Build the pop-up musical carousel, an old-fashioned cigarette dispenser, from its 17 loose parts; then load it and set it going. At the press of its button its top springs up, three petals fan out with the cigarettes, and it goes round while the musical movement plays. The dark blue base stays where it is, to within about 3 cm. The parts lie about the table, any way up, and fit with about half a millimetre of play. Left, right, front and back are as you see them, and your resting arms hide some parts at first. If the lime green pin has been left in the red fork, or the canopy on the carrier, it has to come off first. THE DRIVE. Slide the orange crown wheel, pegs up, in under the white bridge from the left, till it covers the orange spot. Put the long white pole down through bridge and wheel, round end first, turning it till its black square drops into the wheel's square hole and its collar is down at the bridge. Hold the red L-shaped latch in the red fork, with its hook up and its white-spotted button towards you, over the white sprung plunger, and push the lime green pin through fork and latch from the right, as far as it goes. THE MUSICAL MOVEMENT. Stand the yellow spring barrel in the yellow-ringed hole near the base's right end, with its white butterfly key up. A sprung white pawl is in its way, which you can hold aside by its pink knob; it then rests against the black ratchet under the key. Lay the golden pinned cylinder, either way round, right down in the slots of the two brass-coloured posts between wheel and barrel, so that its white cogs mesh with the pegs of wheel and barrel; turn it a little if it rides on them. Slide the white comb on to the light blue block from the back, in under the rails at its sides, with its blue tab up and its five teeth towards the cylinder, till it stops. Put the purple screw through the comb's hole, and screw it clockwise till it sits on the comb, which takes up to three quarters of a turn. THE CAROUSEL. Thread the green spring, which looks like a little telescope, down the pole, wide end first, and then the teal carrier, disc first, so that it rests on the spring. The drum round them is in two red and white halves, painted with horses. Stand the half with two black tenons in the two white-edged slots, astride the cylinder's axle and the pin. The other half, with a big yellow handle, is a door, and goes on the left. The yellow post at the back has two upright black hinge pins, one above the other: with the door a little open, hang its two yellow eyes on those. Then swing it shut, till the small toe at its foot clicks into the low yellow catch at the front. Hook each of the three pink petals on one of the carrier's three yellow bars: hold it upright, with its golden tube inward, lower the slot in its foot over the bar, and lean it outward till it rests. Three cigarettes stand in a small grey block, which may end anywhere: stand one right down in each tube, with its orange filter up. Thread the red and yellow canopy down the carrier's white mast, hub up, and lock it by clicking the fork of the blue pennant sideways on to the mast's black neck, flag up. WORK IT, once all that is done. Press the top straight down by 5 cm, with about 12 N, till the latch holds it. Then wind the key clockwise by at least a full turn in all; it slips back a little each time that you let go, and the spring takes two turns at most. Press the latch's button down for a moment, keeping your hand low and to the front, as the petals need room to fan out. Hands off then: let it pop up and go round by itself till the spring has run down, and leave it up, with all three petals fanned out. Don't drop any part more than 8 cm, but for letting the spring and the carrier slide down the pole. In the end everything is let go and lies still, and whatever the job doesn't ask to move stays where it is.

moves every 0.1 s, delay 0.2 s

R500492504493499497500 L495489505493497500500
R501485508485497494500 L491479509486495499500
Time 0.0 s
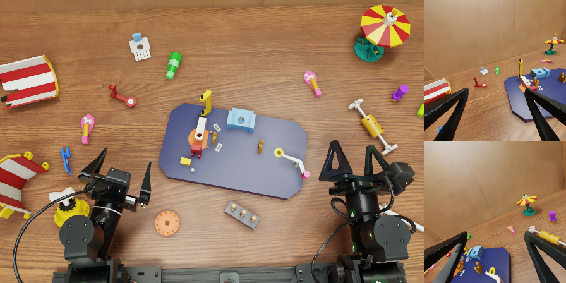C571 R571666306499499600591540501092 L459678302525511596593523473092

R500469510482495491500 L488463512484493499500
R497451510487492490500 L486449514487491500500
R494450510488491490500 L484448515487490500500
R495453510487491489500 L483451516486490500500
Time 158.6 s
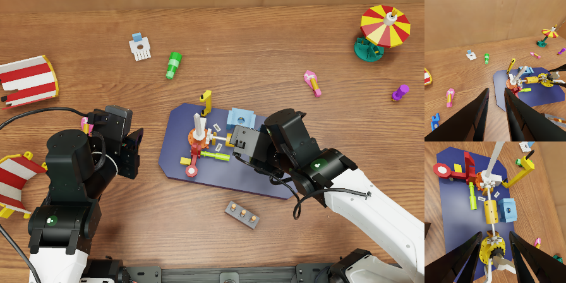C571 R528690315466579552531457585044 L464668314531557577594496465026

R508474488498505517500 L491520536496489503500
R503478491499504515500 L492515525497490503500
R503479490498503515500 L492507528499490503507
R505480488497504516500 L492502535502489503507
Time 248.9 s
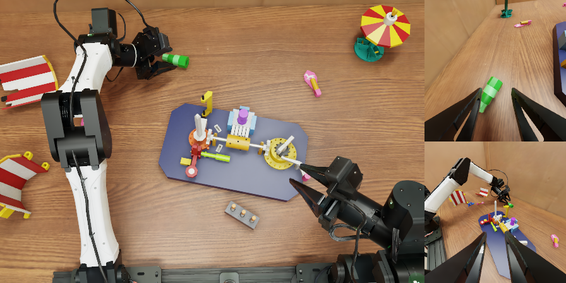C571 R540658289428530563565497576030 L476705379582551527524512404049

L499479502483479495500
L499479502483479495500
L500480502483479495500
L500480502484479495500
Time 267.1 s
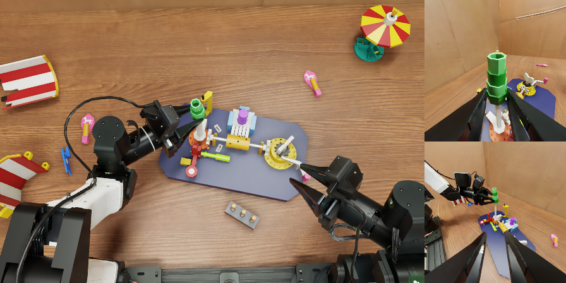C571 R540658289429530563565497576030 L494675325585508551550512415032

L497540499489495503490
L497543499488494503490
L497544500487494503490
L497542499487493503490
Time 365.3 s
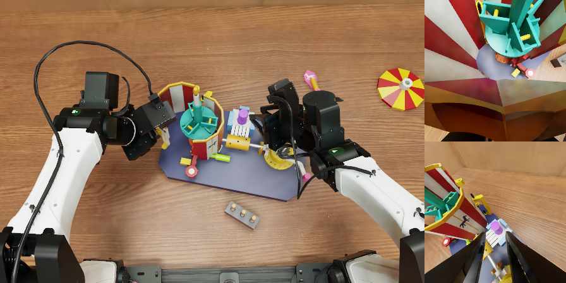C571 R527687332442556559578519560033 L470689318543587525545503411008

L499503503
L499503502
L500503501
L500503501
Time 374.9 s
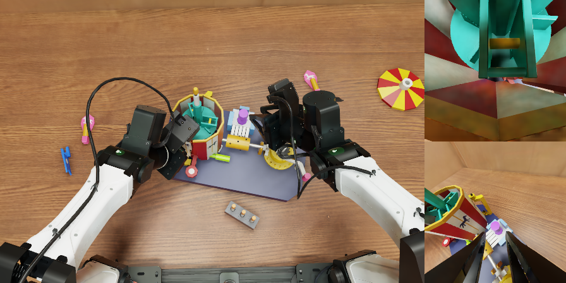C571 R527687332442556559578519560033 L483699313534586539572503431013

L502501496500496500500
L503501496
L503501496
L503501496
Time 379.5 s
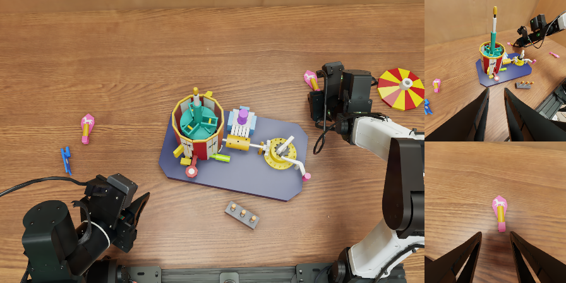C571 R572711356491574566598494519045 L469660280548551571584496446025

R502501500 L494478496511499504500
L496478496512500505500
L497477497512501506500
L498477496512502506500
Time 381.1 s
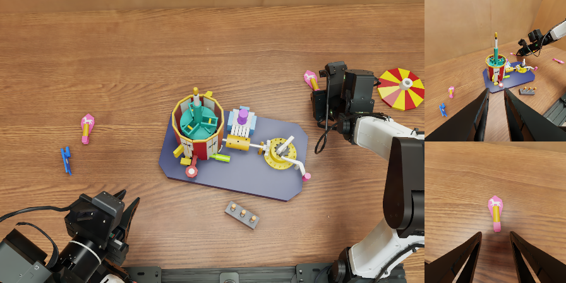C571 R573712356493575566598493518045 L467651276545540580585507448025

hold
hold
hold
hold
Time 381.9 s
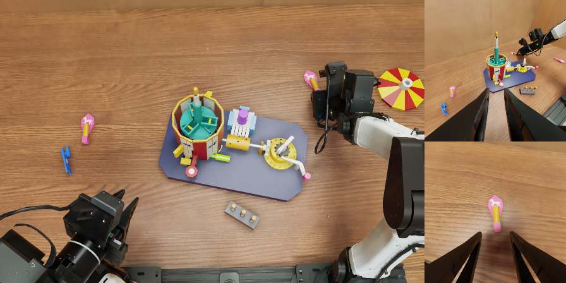C571 R573712356493575566598493518045 L467651276544541580586507449025

hold
R500506504498498501500
R501510507496497502500
R500510506496496502500
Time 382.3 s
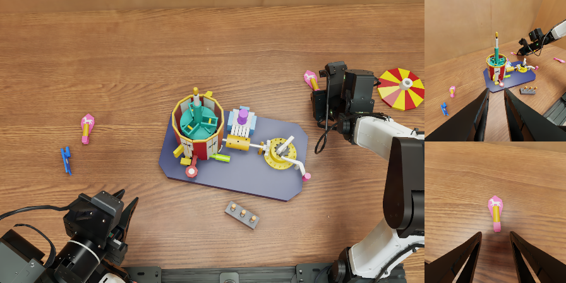C571 R574712357493575566598493518045 L467651276544540580586507449025

R497509504497495502500
R494507504498495502500
R494507504498496502500
R495506502498496502500
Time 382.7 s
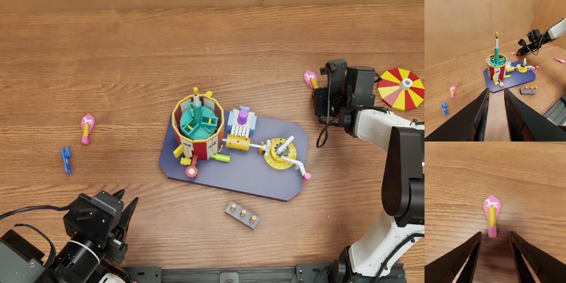C571 R575715359491577564598495520045 L467651276544540580586507449025

R494506502499497502500
R493506502499497501500
R493505502499497501500
R494502502
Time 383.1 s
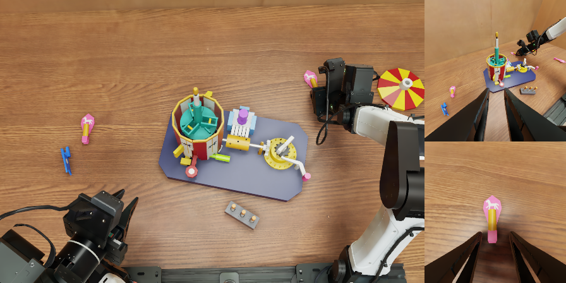C571 R575717360490578562598495521045 L467651276544540580586507449025

R494500501
R494500500
R494500500
R494500500
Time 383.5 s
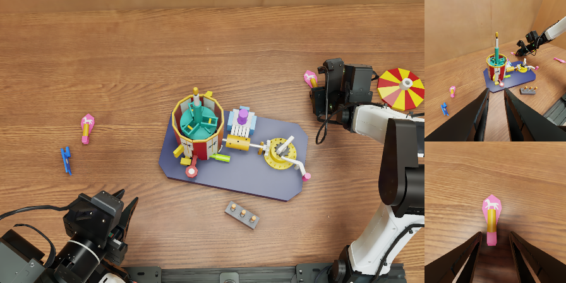C571 R575718361490578562598495521045 L467651276544540580586507449025

R495500500
R496500500
R497500500
hold
hold
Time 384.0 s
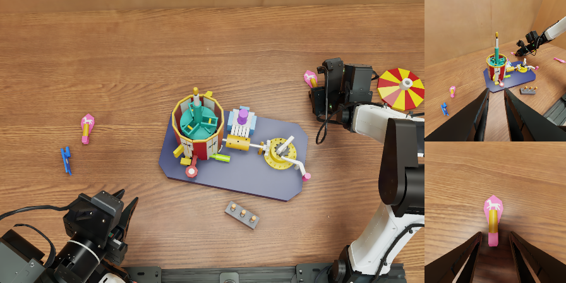C571 R574718361489577562597496523045 L467651276544540580586507449025

hold
hold
R499501499500500500460
R499501499500500500460
R499501499500500500476
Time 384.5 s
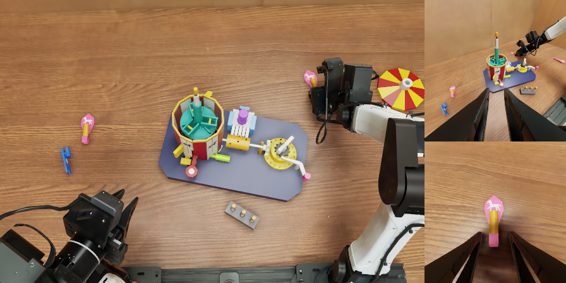C571 R574718361488577562597496523023 L467651276544540580586507449025

R499501499500500500487
R500501499500500500487
R500501499500500500487
hold
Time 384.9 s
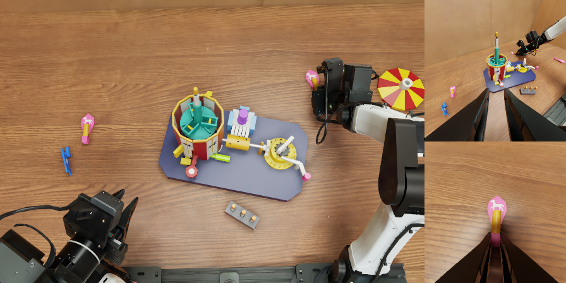C571 R574718361488577562597496523013 L467651276544540580586507449025

hold
hold
hold
R500501498
R500501498
R500501498
R500501498
R500501498
R500501498
R500501498
R500501498
R500501498
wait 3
R500497499 L500496503501501499500
R500497499 L501496504500500499500
R500494499 L503493507499500497500
R500490499 L508494507495499494500
R500487499 L508502506487493486500
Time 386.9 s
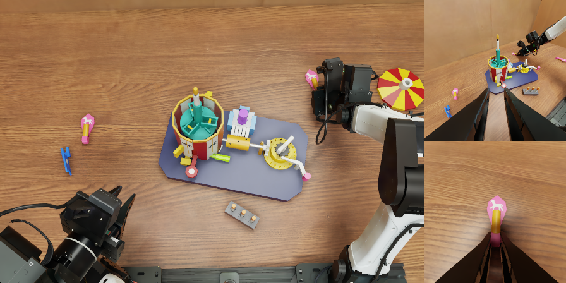C571 R574718361488577562597496523013 L466647279546537581581519445025

R500475500 L499505523478485480500
R500464502 L494498541479482483500
R491455507506498503490 L498496548480485485500
R482446516513496506490 L500492547484487488500
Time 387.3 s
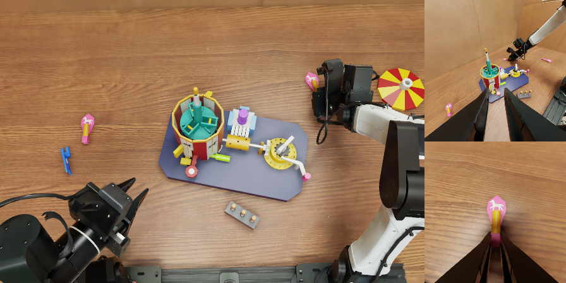C571 R573717357488581558597498523013 L473642282558536573577506436025

R473441519517494508490 L502485542489490490500
R469442518518493510490 L506483539492493491500
R467448513516493511490 L509483539493496491500
R468454508514493512490 L511485538494497491500
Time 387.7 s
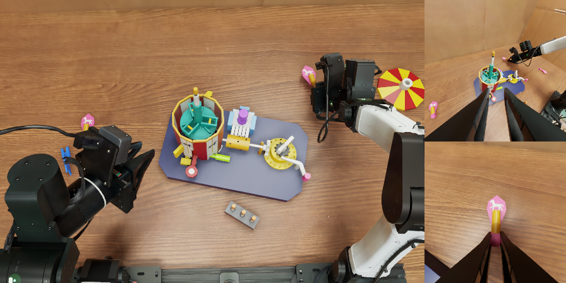C571 R567705361481573566596499529013 L476639297558542570580486442025

R467459504512492512490 L513487538494498491500
R467460503511491512490 L515487537494500491500
R467459503512491512490 L516487537493501491500
R467458503512490512490 L518487536494501491500
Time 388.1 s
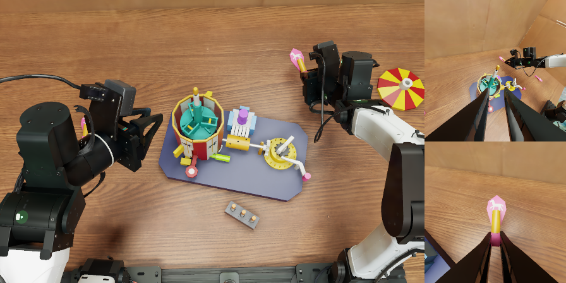C571 R557696364468561573593504537013 L479637312561544566579474445025

R466458502511490512490 L519487536494502490500
R467459501510490512490 L519489535494502490500
R467457502511489512490 L520491536493502491500
R467455502511489512490 L521492536493502491500
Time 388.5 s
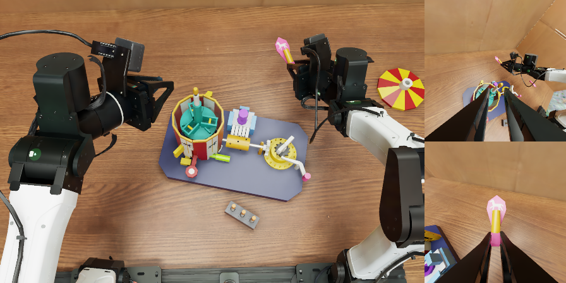C571 R547688365455549575588508548013 L484636326565545561576462447025

R467455503511489511490 L521492536493502491500
R466454504511488511490 L520494536493502492500
R467452506512488511490 L521495536492503492500
R468451508512488511490 L521497535492503492500
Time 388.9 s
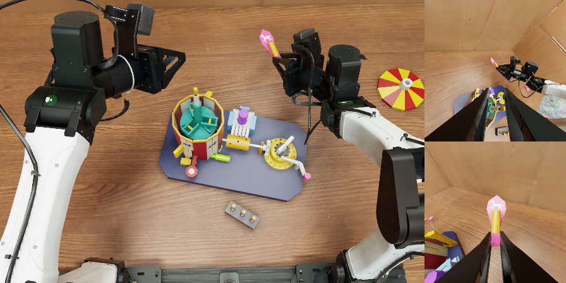C571 R537680365442537573580511558013 L489636340570545555571450450025

R467456508510487510490 L521502534491503492500
R467461507509487510490 L521506533491503493500
R467464507508487509490 L521508532491502493500
R478473506505490507490 L522513530491502494500
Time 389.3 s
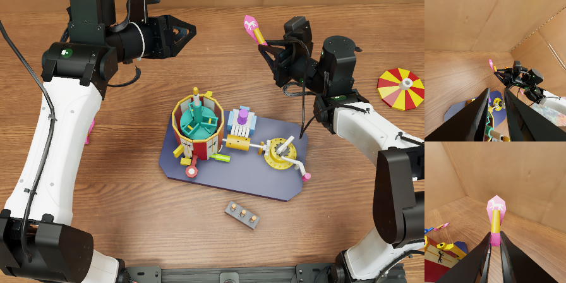C571 R528668367430522568571510569013 L494637353575545549566441453025

R488480505503494505490 L522516528491502495500
R495485505502498503490 L520517526492502495500
R497486506502499502490 L516512518495502496500
R498486506502500502490 L518509512497501498500
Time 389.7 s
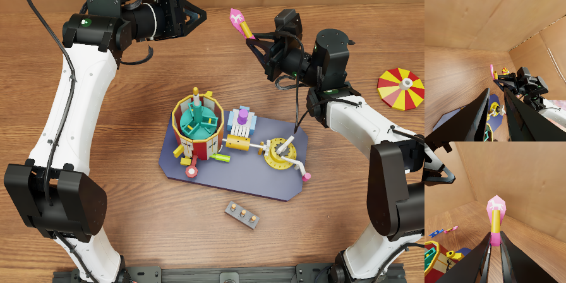C571 R523665367424517563565511575013 L498644365578545543561433459025

R498486507502500502490 L520504509
R498489505 L522503509500501499500
R499494503 L519504509
L515505509
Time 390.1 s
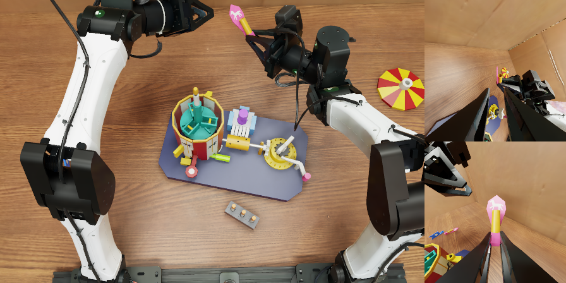C571 R522662368424515563565510575013 L502647368580545540559430460025

L513504508
L513502508
L513502507501499500500
L513503507
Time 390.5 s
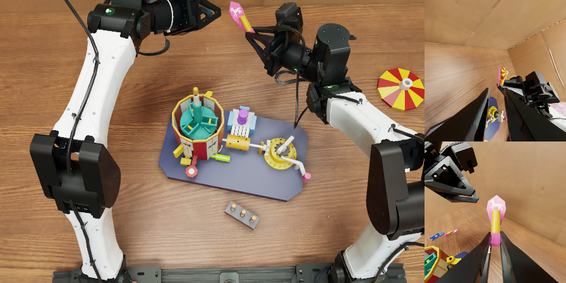C571 R522662368424515563565511575013 L505649370581544539558429461025

L512503507
L510502506
L508500505
L506499504
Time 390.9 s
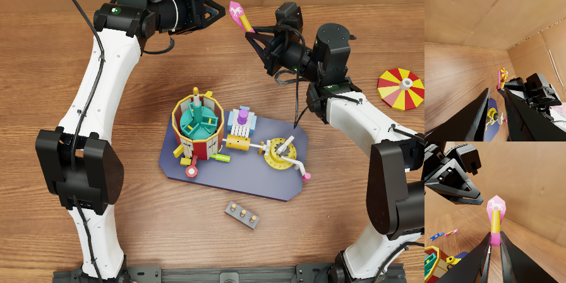C571 R522662368424515563565511575013 L507650371581544538557428461025

L506498504
L506499504
L506499504
L505500503
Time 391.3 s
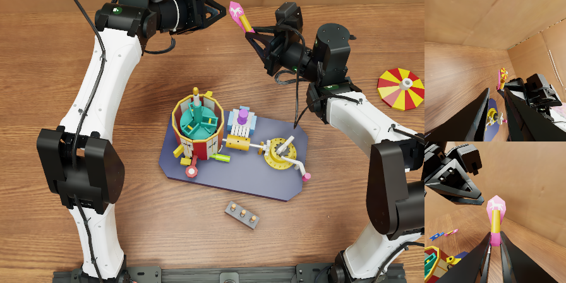C571 R522662368424515563565511575013 L507650371581544538557428461025

L502501502
L500501502
hold
hold
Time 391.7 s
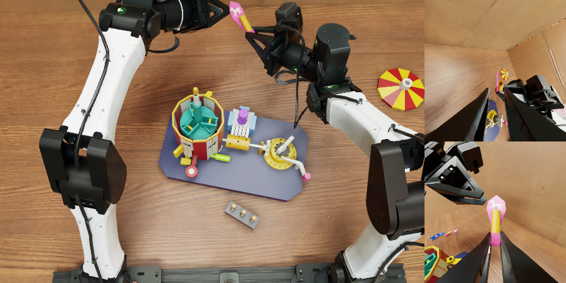C571 R522662368424515563565511575013 L509650372580544540559429461025

hold
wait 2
L506502502498500501500
L511504505497501502500
L512506504497501502500
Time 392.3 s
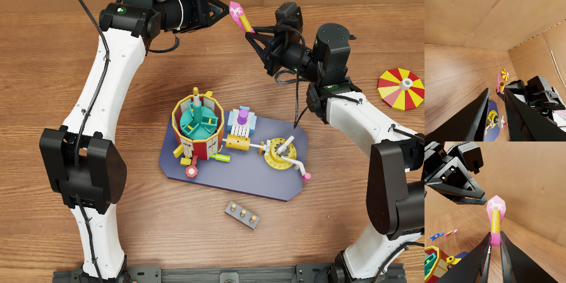C571 R522662368424515563565511575013 L509650373580544540559430460025

L511508503497501502500
L508508502497500502500
L507506502
L506506501
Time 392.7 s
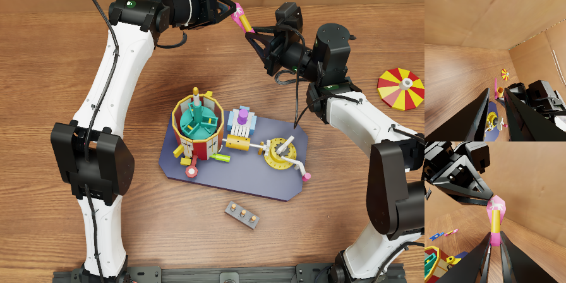C571 R522662368424515563565511575013 L513651375580547538560430461025

L506506501
L506507502
L505506501
L503506500
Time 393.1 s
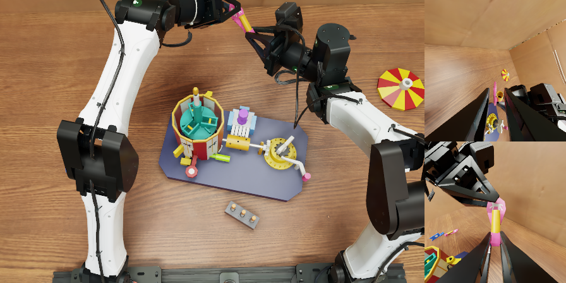C571 R522662368424515563565511575013 L515652376580547538560430461025

L501504499
L500502499
hold
hold
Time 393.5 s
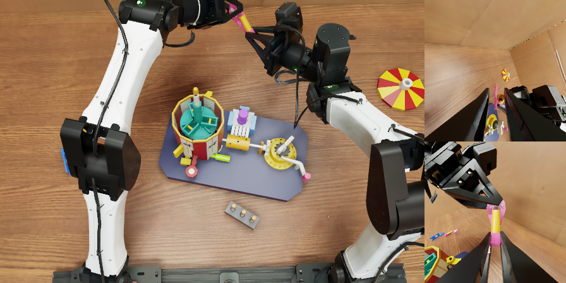C571 R522662368424515563565511575013 L516653376579548538560430462025

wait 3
L500501499500500500475
L501500500500500500475
L500501500500500500494
hold
hold
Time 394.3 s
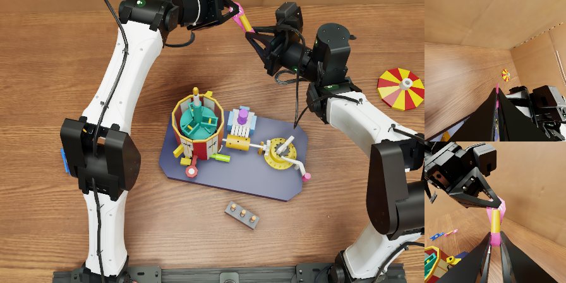C571 R522662368424515563565511575013 L516653376579548538561430463002

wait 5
R500500500500500500514
R500500500501500500512
R500500500501500500510
hold
hold
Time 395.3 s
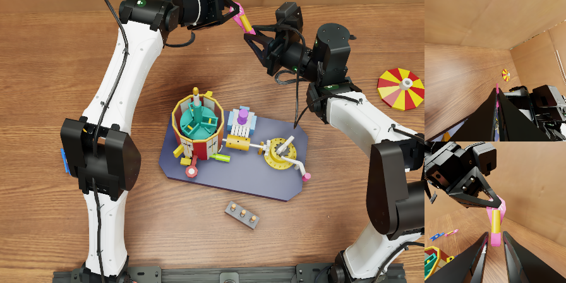C571 R522662368424515563565511575024 L516653376579548538560430462002

hold
R507500495 L492500493503503502498
R515500491 L484497486508507505498
R521500486 L478490477514510507498
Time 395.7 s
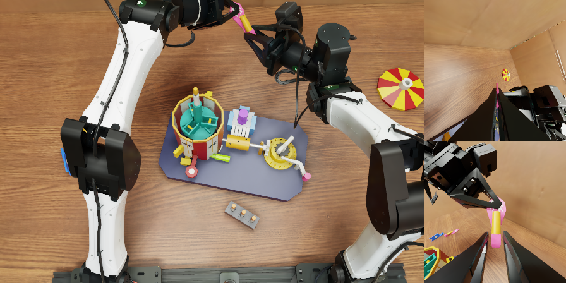C571 R522661368424514563565511575024 L516655375579548537561430462002

R525498480 L475473471521513507498
R526491478501500499500 L472461468525515507498
R523489476 L472461468527516507498
R511494471507497494500 L474470465525517507498
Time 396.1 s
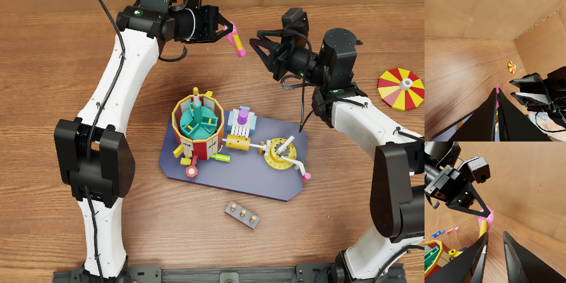C571 R527663365424515563565511575024 L511659368578553534562441448002

R502502467511496489500 L476479464523517507498
R496507466514495485500 L477483463523517507498
R494507467516495483500 L478484462524517506498
R490506467517495483500 L479484460524517506498
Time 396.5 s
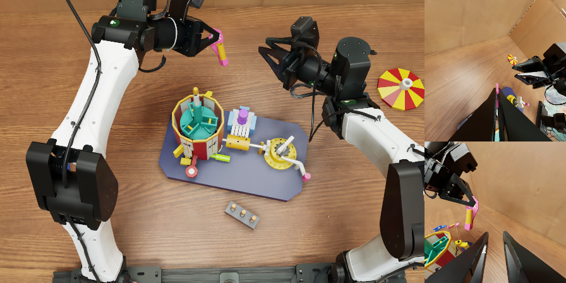C571 R529662358424516563564500577024 L503656358579552532556459428002

R490507468518496482500 L479483460525517506498
R491508470518497482500 L481485460525517505498
R492509472518498482500 L481488459525516505498
R493510473518498482500 L485491464522514504498
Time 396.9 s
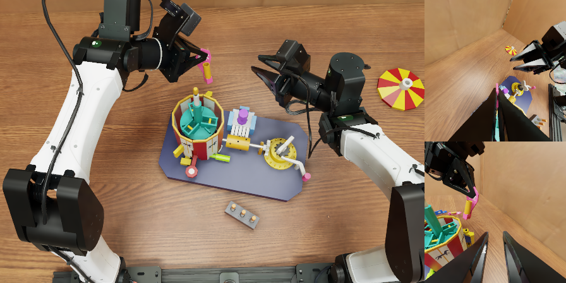C571 R524664348422518559555476580024 L497656346580552530546479414002

R493511473518499482500 L488491470520513503498
R494511475517499483500 L491492479516510501498
R495510478514500484500 L493493484512508500498
R498509483512500487500 L494494488509505499498
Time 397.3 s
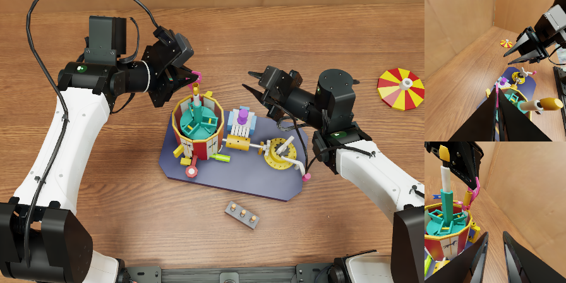C571 R519666340422521559544453576024 L493658337581552528535497406002

R502507488508501491500 L496491491507504498498
R503508490506501492500 L497491493505502498498
R502507489505501493500 L497491495504501497498
R501507487505501493500 L497492495503501497498
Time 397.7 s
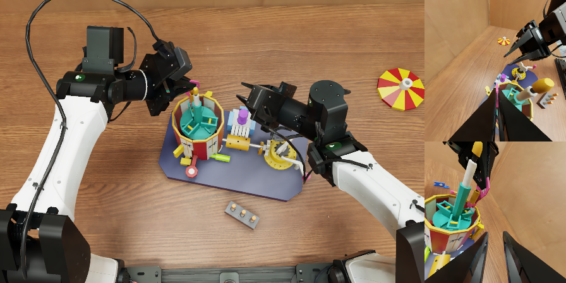C571 R517667337423523559537440571024 L492661335581551527531502405002

R501508487505501494500 L498493495503501497498
R501508488504501494500 L498493496503501497498
R501508488504501494500 L498494496502500497498
R503506491503502495500 L498491496502500497498
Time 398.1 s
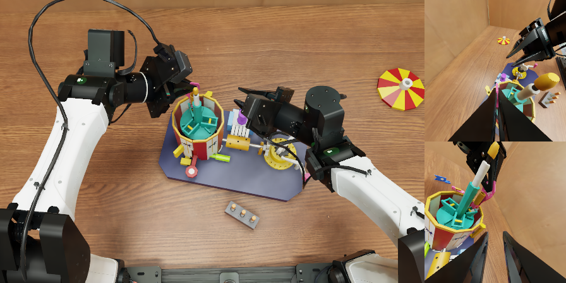C571 R516668334423524559532434568024 L492663334581551528530503405002

R505505493502502497500 L498490496502500497498
R506506495500502498500 L498488496502500497498
R506506494 L498487496502500497498
R505505495 L498487496502500497498
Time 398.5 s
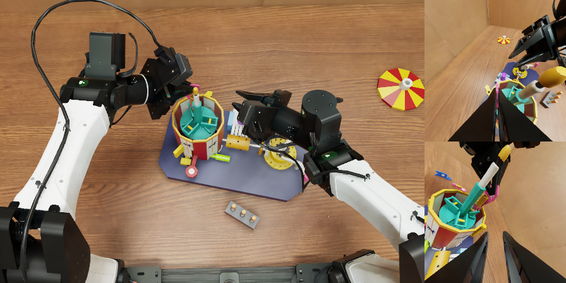C571 R515668333424524560530430565024 L492664334581551528530504405002

R505505495 L498487496502500497498
R504504496 L498488497
R503503498 L498493498
R502502499 L499497499
